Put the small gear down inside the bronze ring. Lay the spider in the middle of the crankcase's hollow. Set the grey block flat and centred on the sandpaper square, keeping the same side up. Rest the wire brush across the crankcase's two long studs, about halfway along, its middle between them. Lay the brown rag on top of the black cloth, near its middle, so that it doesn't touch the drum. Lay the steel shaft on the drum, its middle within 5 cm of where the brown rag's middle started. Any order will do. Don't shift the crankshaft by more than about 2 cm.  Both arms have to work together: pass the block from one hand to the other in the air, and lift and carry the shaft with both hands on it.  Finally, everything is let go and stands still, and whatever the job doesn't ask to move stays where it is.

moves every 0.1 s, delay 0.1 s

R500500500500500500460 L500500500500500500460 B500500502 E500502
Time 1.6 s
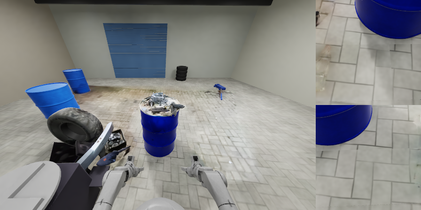C531 R571718348501587550600499500119e559613230 L459719346503587549600497501119e445613230 E500530

R500500500500500500460 L500500500500500500460
R500500500500500500467 L500500500500500500463
R500500500500500500491 L500500500500500500487
L500500500500500500494
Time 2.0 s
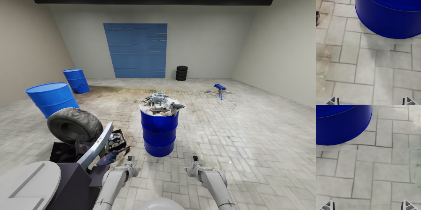C531 R571718348501587550600499500065e559613230 L459719346503587549600497501061e445613230 E500530

hold
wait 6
R505500498e502500499
R519497494500503501500e508500495
R540493488501506501500e518501489
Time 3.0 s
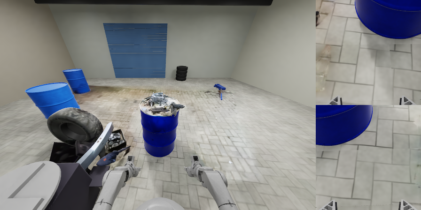C531 R573718348501587550600499499065e561613229 L459719346503587549600497501061e445613230 E500530

R558487482501508501500e527500483
R573478480502508500500e534498479
R580466481503508500500e541494475
R577452483505506500500e546490473
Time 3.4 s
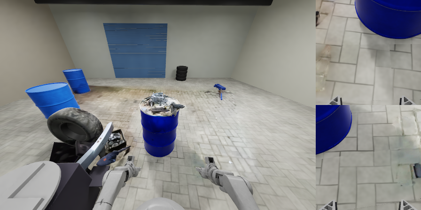C531 R597709343505585553599502488065e572612223 L459719346503587549600497501061e445613230 E500530

R574437488507503498500e549485471
R561424493508500498500e551479471
R542414498508496498500e553474474
R522410502508491497500e552470477
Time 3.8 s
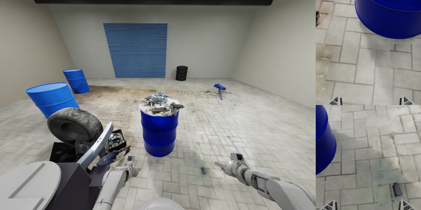C531 R624680342507578562599505484065e591606213 L459719346503587549600497501061e445613230 E500530

R501411504507488497500e549466482
R478417504505485497500e546465487
R463428501503483497500e541465491
R453440497502482497500e535466495
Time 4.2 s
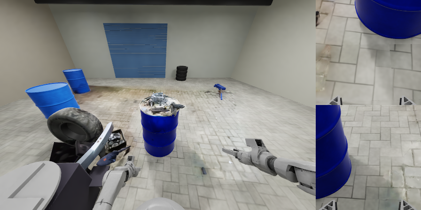C531 R620639345495570572600503504065e612591207 L459719346503587549600497501061e445613230 E500530

R449453493501483497500e529469497
R451467490499485498500e523474500
R463479490499488499500e517481502
R478489493499493499500e510488501
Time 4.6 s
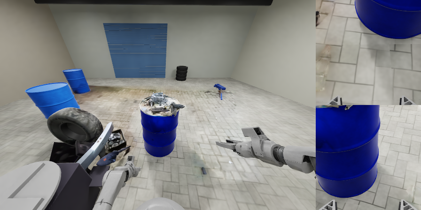C531 R603624343483569571597500523065e621582206 L459719346503587549600497501061e445613230 E500530

R489497496499497500500e504495500
hold
R502501499
R502501499
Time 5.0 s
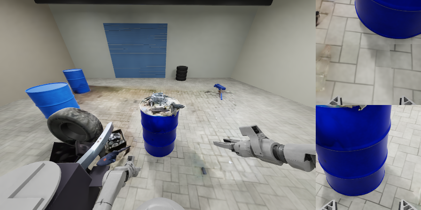C531 R599622341480569569596500527065e623580206 L459719346503587549600497501061e444613230 E500530

hold
L497497503501501500500e496500500
L488487513503502499500e486498501
L478471526506505497500e472495504
L468453538510508496500e459490506
L466434544512512496500e449484508
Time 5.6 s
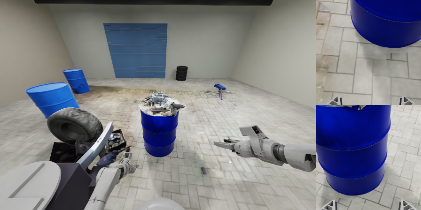C531 R599623341480570569596500527065e623579206 L453709355510583555599492494061e434610231 E500530

L471416546514516497500e442477511
L481400542514520498500e438469513
L494390531514525499500e438460515
L509386516512528501500e441453516
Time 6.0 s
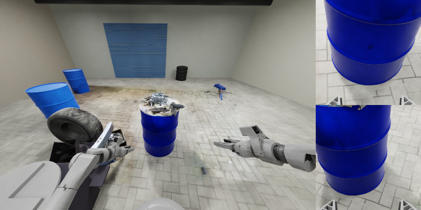C531 R599623341480570569596500527065e623579206 L446670371532570564593490465061e412598235 E500530

L523390498510531502500e447447516
L532402479507532504500e454444515
L535419465504531506500e463444513
L534436456501528507500e472448512
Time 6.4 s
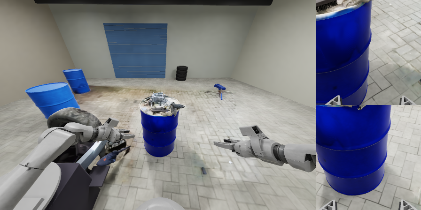C531 R599623341480570569596500527065e623579206 L458634366554565554573496431061e395581240 E500530

L527453456499523507500e480455509
L520469462499518506500e487465507
L510483476499511504500e493478503
L504494490500504502500e497490501
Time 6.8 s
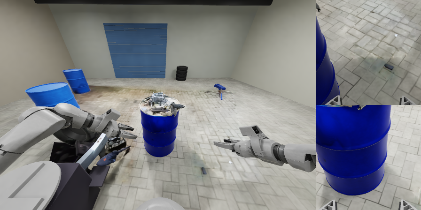C531 R599623341480570569596500527065e623579206 L468616350563570535549500413061e387566243 E500530

L501498498
hold
hold
hold
